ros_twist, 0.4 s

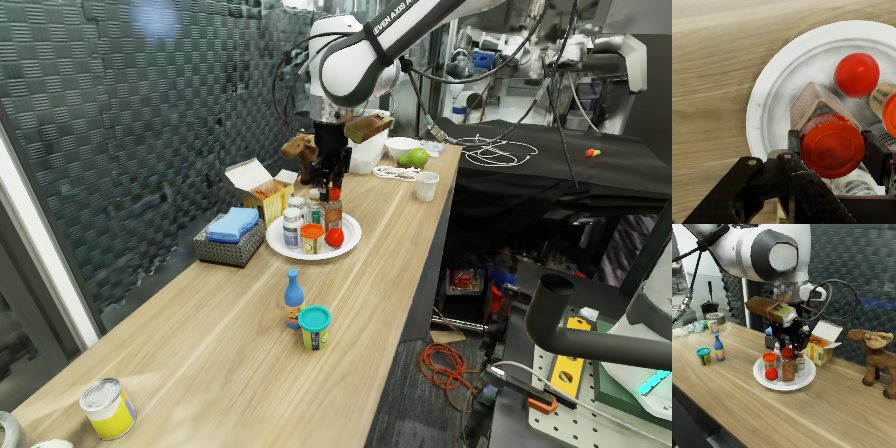R 623 -38 106, 0 2 -100, 3 100 2, 44. Camera 246 588 470, 43 -74 -52, -86 -50 0

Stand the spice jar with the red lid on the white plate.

twist: {linear: {x: 0.000, y: -0.001, z: 0.000}, angular: {x: 0.00, y: 0.00, z: -0.02}}
gripper: {position: 0.004}
